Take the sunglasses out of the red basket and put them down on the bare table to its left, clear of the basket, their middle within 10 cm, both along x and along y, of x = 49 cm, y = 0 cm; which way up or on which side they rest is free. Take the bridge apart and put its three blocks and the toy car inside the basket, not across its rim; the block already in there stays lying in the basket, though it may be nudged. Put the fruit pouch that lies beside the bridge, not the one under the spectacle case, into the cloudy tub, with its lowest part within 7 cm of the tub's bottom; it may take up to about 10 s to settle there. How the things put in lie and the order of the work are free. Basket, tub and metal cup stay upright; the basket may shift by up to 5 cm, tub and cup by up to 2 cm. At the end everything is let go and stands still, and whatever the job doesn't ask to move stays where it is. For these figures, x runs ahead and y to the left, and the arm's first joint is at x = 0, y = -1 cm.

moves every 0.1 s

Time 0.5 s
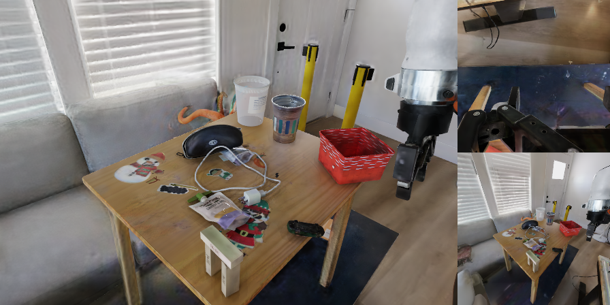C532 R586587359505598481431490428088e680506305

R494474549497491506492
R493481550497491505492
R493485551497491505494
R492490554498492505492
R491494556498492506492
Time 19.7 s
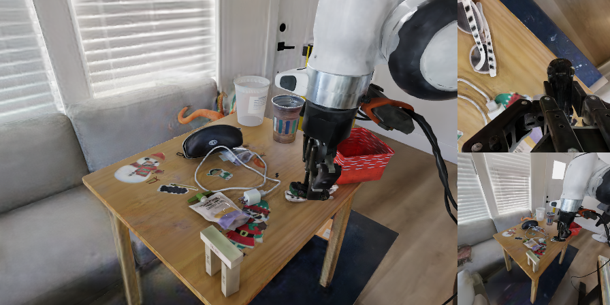C532 R539586354498600501500501400025e655499321

R504496500
R503495500
R501496500
R500497501
hold
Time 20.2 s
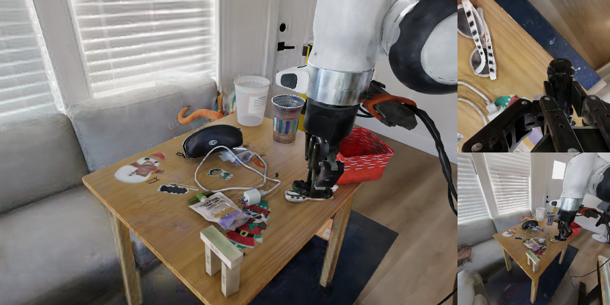C532 R540585354500600500500500400025e655499321

hold
hold
hold
R508498512501501500490
R517495524501502500490
R524493533502503500490
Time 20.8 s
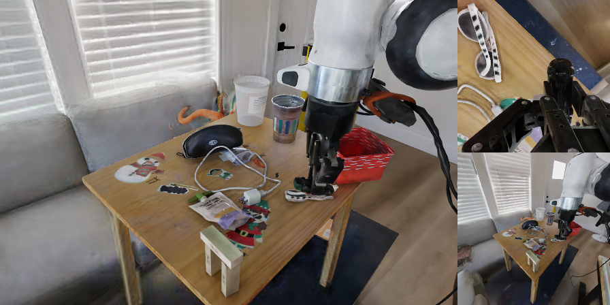C532 R541585356500600500499500400025e655499321

R529491539503503500490
R533490539504503500490
R533491537505503500490
R534492535505503500490
R534494534505502500490
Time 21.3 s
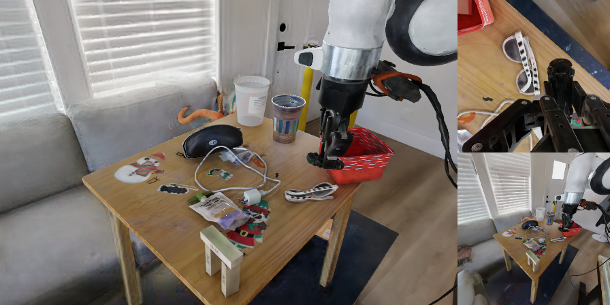C532 R550581372501600502493502400025e658499321

R535496535504502500490
R536498536504502501490
R535499535504503501490
R535499535505503500490
R534500535505502500490
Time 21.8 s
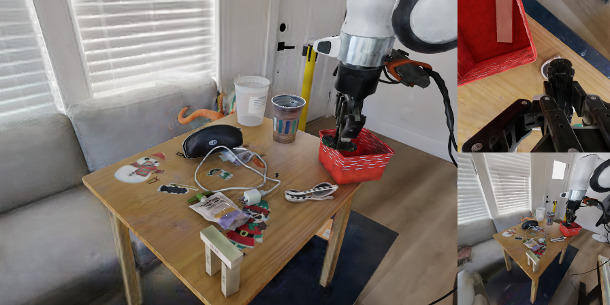C532 R562579388502600505487505401025e662499320

R533500535505502500490
R533501535505502501490
R532502536505502501490
R531502535505502501490
R528508535505502501490
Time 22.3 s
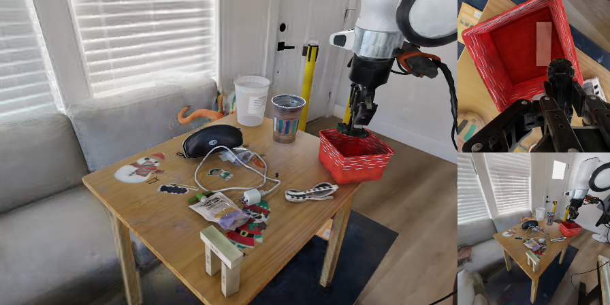C532 R574579402503600507482508402025e663499320

R527515535505502501490
R523518532505501501490
R515530524505500501490
R508541517504499501490
R503547511503499501490
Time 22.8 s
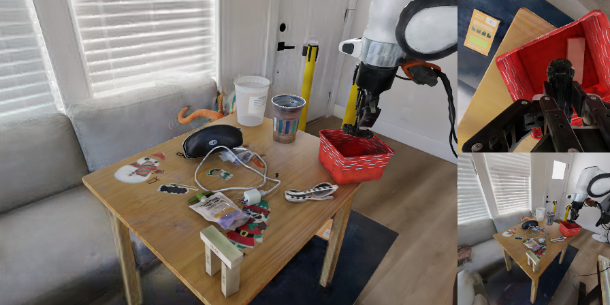C532 R581587412503599510479510403025e663499321

R501537506503498501490
R500532505503498501490
R500527503503498501490
R501525503503498501490
R501524503503498501490
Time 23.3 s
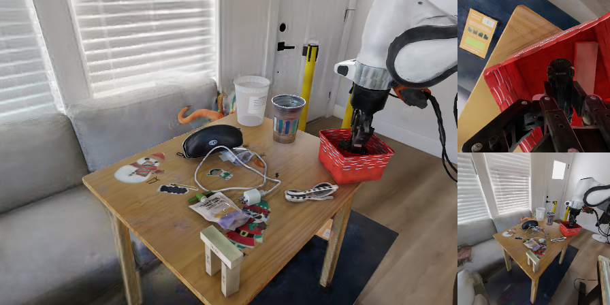C532 R581597413503600509479510403025e660499324

R501521503503498501490
R501518502503498501490
R501516502503498501490
R501514502503498501490
R501513502503499501490
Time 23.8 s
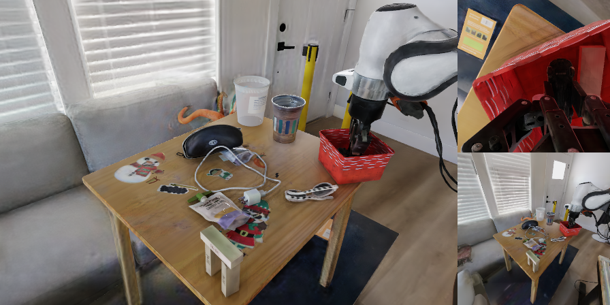C532 R582603413503599509480510403025e659499325

R501513502503499501490
R501511502503499501490
R500509502503499501490
R500506502503499501490
R500505502503499501490
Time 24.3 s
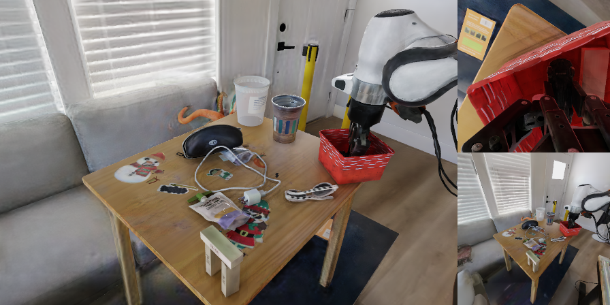C532 R582605413503599509480510403025e658499326

R500504502503499501490
R500504502503499501490
R501503501
R501502499
hold
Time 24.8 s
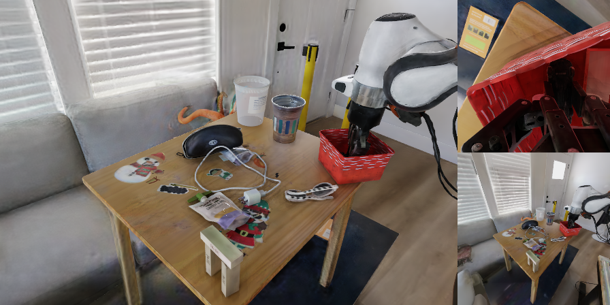C532 R582607414503599512481512403025e658499326

hold
R500498499
R500497499
R500498499
R500498498
